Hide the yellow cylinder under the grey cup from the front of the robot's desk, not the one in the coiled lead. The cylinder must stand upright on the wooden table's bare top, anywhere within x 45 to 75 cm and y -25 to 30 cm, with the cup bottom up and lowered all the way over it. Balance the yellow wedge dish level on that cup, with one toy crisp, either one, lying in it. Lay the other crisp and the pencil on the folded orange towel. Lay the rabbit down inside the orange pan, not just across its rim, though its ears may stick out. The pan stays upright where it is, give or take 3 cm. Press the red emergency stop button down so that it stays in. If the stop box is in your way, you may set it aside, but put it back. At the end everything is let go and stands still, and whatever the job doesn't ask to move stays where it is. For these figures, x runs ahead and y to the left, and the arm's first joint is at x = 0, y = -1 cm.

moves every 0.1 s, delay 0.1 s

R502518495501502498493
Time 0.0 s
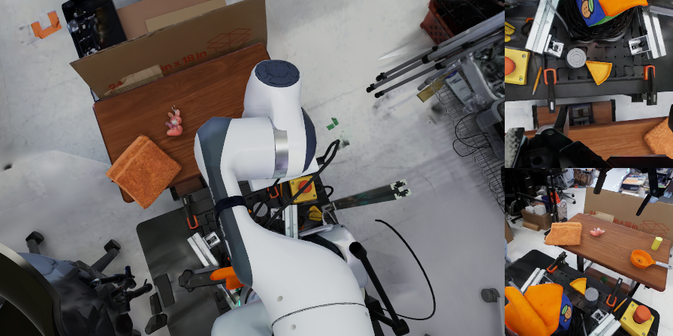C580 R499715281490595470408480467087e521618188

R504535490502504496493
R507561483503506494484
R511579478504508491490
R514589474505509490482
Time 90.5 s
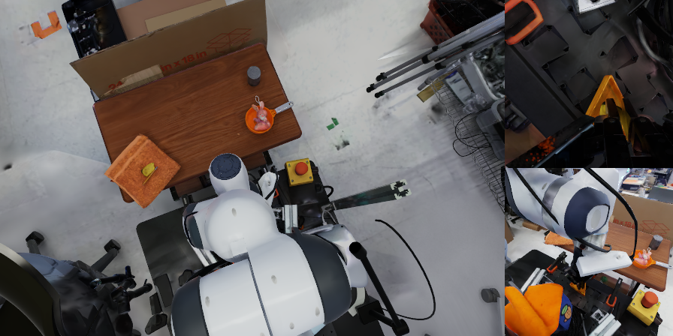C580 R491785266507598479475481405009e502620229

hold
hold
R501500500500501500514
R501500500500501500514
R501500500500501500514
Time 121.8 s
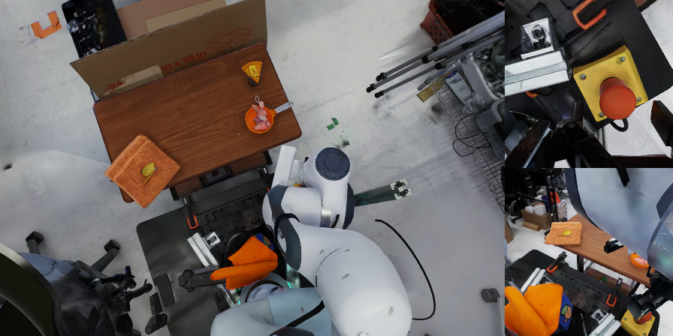C580 R538765282500600499523501597063e525617203

hold
hold
hold
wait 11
R501501500500500500460
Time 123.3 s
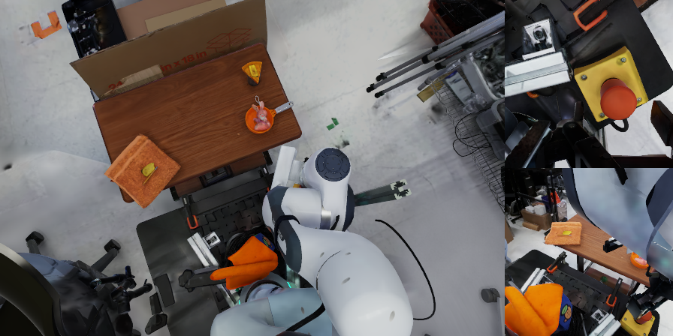C580 R537765282500600500523500597062e525617202

R501501501500500500460
R501501501500500500460
R501501501500500500460
R501500502501500500460
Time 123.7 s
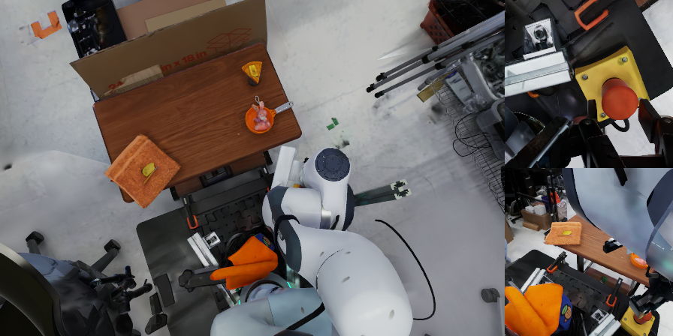C580 R537766282500600499523501597033e525617202

R501500502501500500467
R501500502501500500477
R500500502501500500486
R500500502501500500495
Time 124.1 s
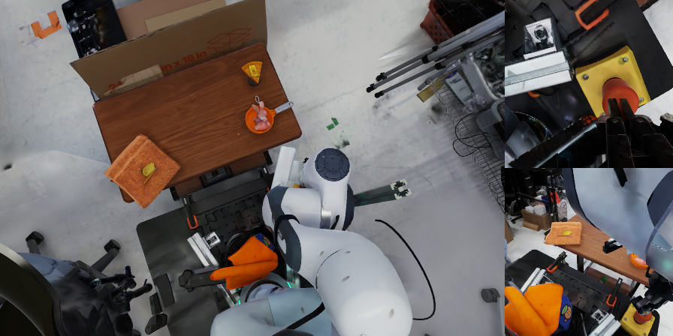C580 R537766282500600499523501597000e525617202

R500500502
hold
hold
hold
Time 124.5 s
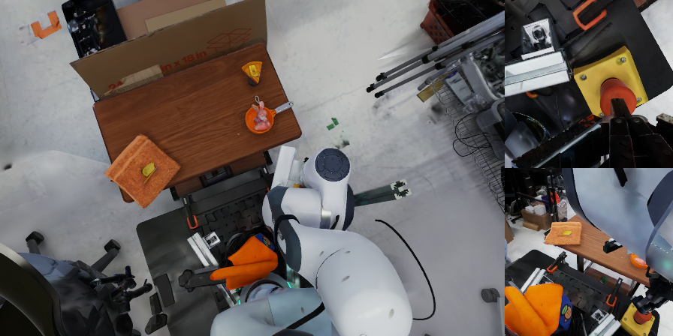C580 R537766282500600500523500597000e525617203

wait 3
R500502500
R500505500
R500507500
R500509500
R499510499
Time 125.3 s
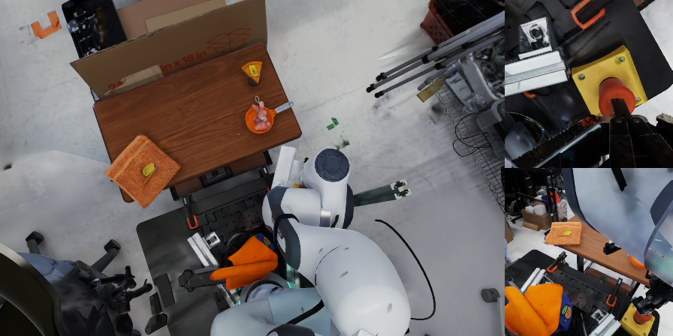C580 R538767283501600500523500597000e525617205

R498511500
R497511500
R496511500
R497512499
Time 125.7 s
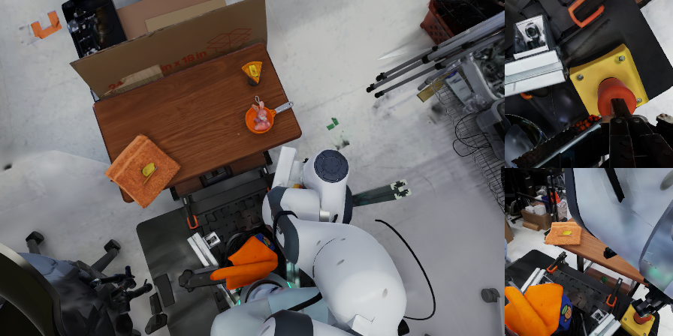C580 R538769283501600501523499597000e524617208

R497514498
R497514498
R498516496
R500500500500500500500
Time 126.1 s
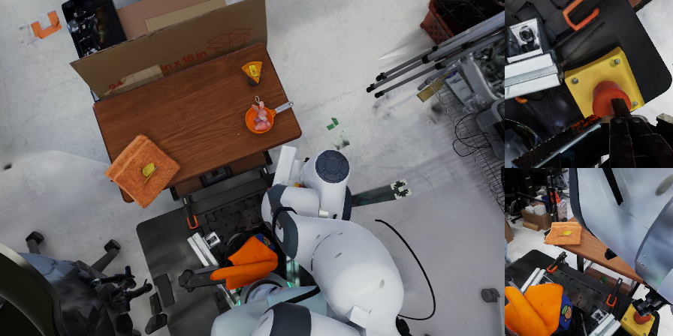C580 R538769285500600503524498597000e524617210

R500500500
hold
hold
R498483499499500500514
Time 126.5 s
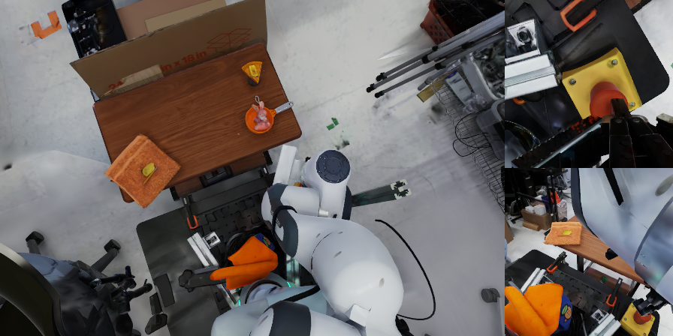C580 R538769285500600503523497597000e524617209

R496465499499500500506
R483445500498501500540
R469429502498501501540
R464428501500501501540
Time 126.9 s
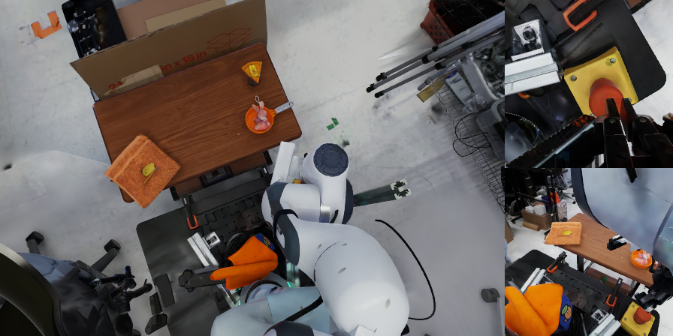C580 R535761286501600499523500597018e525617200

R465433499500501501540
R477454495500501501540
R486472493500501501540
R492486493499501502540
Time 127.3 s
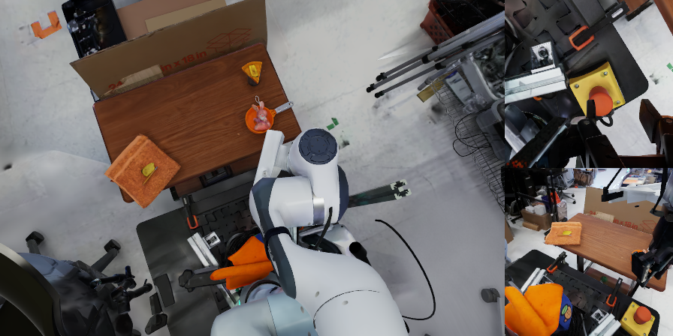C580 R528745288501600501523499597057e527620185

R494493493499501502536
R495496493498501501527
R495496493498501501519
R495496495499501501510
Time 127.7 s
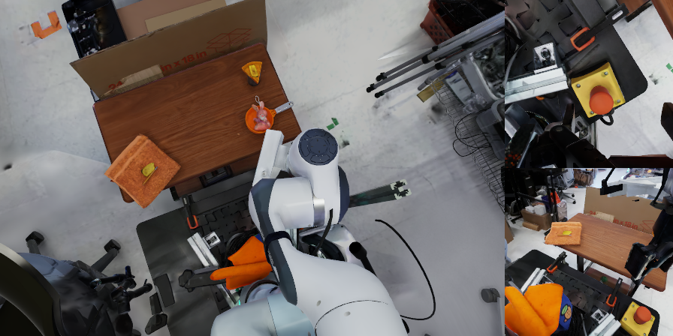C580 R528745287501600500523500597087e528620183

R495496497
R497497498
R499499498
hold
